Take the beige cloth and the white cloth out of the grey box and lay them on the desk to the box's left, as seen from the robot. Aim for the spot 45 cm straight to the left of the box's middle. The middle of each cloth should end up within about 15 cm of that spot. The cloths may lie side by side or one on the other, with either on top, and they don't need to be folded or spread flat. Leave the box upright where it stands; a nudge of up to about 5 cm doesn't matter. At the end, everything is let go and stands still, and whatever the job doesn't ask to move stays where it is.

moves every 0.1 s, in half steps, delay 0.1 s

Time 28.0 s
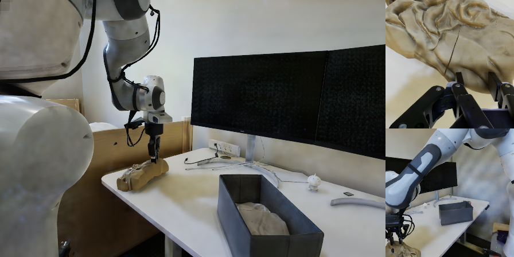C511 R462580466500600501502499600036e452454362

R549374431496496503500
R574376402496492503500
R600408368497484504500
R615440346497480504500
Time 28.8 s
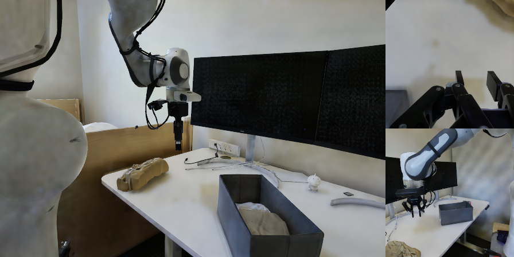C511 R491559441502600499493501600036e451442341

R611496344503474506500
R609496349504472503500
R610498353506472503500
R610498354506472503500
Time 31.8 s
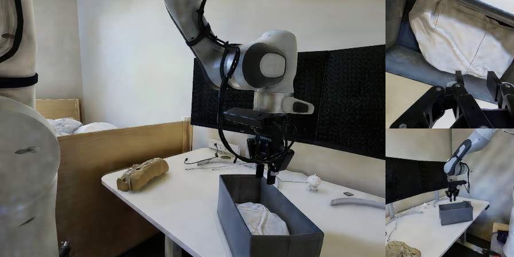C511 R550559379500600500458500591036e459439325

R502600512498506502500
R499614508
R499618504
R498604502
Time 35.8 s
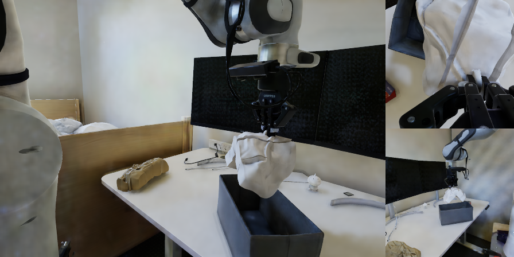C511 R550532380500600500460500592011e451437318

hold
R500504500
R500504500
R500504500
R500504500
R500504500
R500504500
R500504502
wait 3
R484500518500504500490
R466500535500508500490
R439496560500514500490
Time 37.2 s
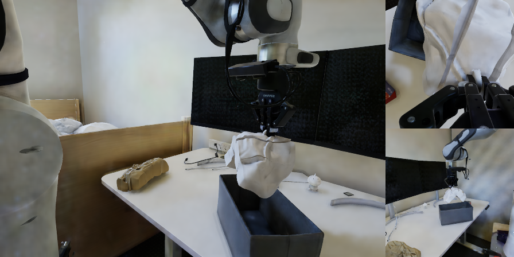C511 R549533381500600500461500592011e451437317

R419494575500518500490
R395488592500522500490
R380484598502526500490
R369484606502528500490
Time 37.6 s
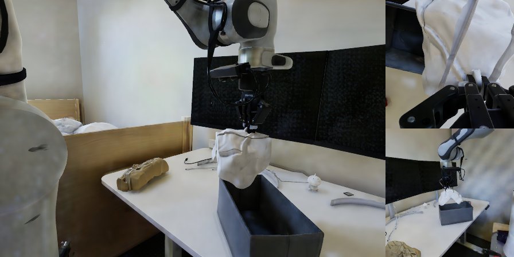C511 R538533393500600499468501595010e449437319

R361486609502530500490
R359494609502532502490
R359504611502532502490
R363520611503534504490
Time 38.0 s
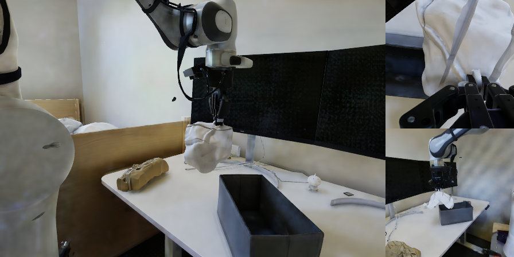C511 R518532411501600499481501598010e446437320

R367536612503534504490
R378562613503534504490
R388582616502534502490
R405612607503528504490
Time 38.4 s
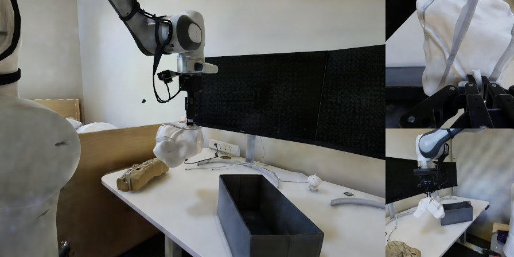C511 R497537427501600499495501600010e445437324

R420632597503524504490
R447648575502516502490
R469658555502512502490
R488652534502508500490
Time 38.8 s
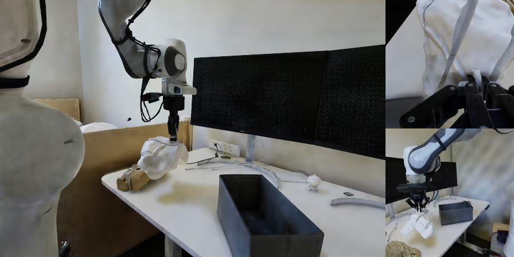C511 R484555439500600499505501600010e449440336

R499640520504506499490
R504618514
R503598510
R505574507
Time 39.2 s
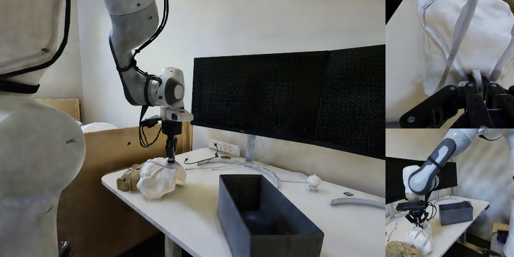C511 R483577441500600498506502600010e454445347

R505558507
R505538505
R505524505
R504514503502504500525
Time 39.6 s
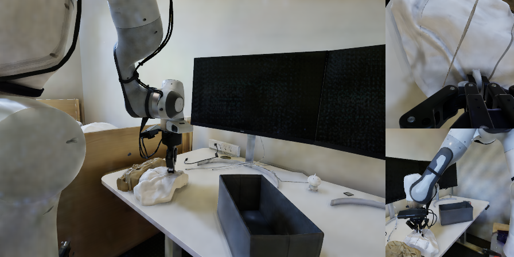C511 R483585442499600499506501600010e456448352

R504508503502504500525
R505506505502504498525
R505504505504504497517
R505504505504504497508
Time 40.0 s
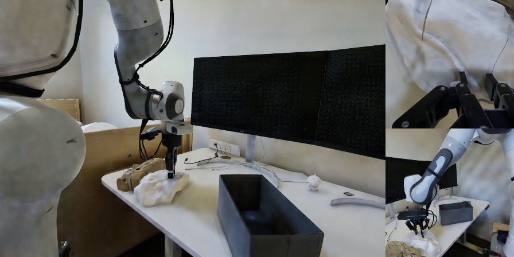C511 R482586442499600499506501600032e457449353

R505504505
R504504503
R504506501
R502504500
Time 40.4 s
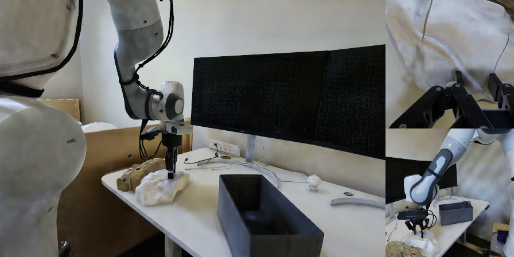C511 R483586442500600500507500600036e456449353

R502504500
hold
hold
R500476498
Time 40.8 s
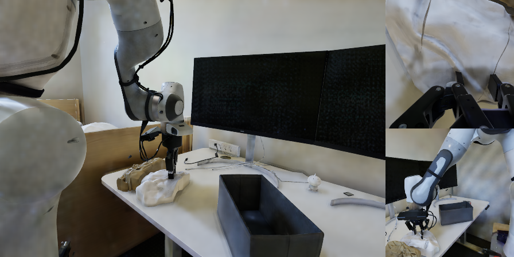C511 R483587442500600500508500600036e456449353

R500454498
R496420501
R494392499
R480366501496498503518
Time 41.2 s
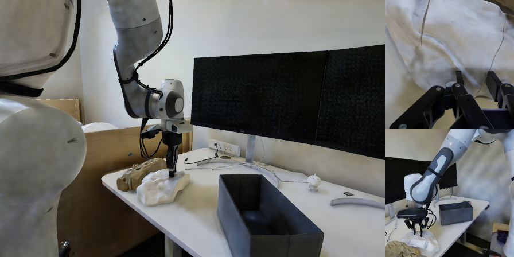C511 R484583443501600502508498600036e455448351

R466352504497498504518
R446350515497500504530
R430354521497500506521
R423368526495500507524
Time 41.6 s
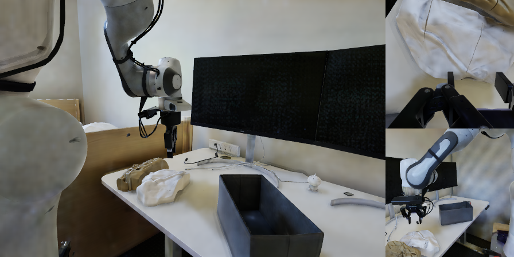C511 R481564446503600502508498600061e451443343

R423382526495500507515
R431398525495500507519
R436410522495500507514
R446424517495500507506
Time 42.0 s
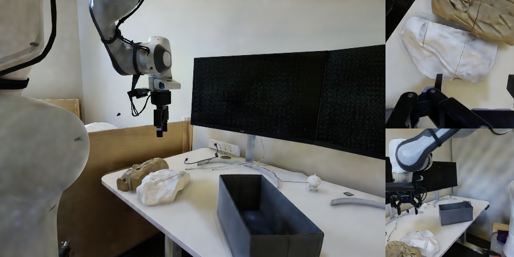C511 R472547451503600502507498600085e447441339

R451432514495500507500
R465452507495500507500
R474468499495500507500
R481482494495500507500
